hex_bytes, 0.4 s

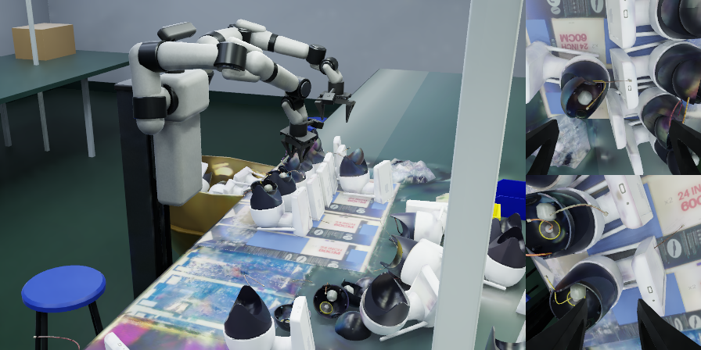R 111 626 1886, -2 97 23, 74 16 -65, 40. L 261 565 2152, 0 100 0, -93 0 37, 88. Camera 869, 0 34 94, 100 0 0

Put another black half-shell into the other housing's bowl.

done
